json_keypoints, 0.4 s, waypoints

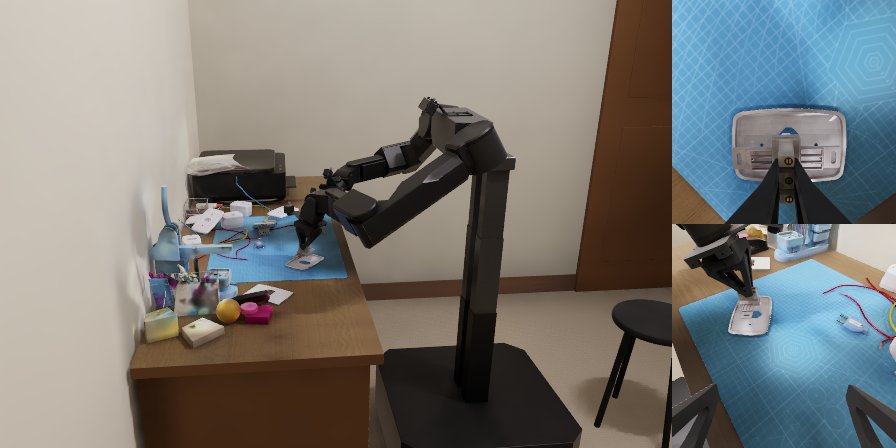R 402 -244 119, 55 70 -46, 79 -62 1, 98. L 477 -35 66, 25 -19 -95, -62 -78 -1, 10. Camera 561 1784 803, -10 -93 -34, -99 10 0
{"right": {"points": [335.6, -327.7, 173.7, 355.3, -207.6, 118.2, 448.5, -280.6, 119.4]}, "left": {"points": [447.3, -11.4, 180.3, 467.9, -46.3, 66.3, 486.7, -22.8, 66.5]}}

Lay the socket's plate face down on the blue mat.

{"right": {"points": [335.6, -327.7, 173.7, 354.9, -207.2, 118.1, 449.0, -281.0, 119.4]}, "left": {"points": [449.3, -12.2, 167.9, 472.3, -43.0, 53.8, 485.0, -27.5, 53.9]}}
